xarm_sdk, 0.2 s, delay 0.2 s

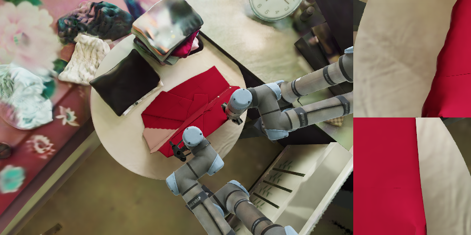R 238 -120 214, -14 2 -99, -97 18 14, 10. L 280 115 210, -15 3 -99, 97 -18 -15, 17. Camera 347 183 1360, 8 -11 -99, -75 -66 1
right.set_servo_cartesian([238.1, -120.3, 214.1, 172.1, -0.3, -100.2])
right.set_gripper_position(93)
left.set_servo_cartesian([280.4, 114.7, 210.1, -171.5, 0.0, 79.6])
left.set_gripper_position(163)

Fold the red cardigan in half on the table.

right.set_servo_cartesian([256.6, -124.0, 227.5, 171.0, -0.3, -100.1])
right.set_gripper_position(0)
left.set_servo_cartesian([299.4, 111.7, 222.9, -170.4, -0.2, 80.1])
left.set_gripper_position(5)
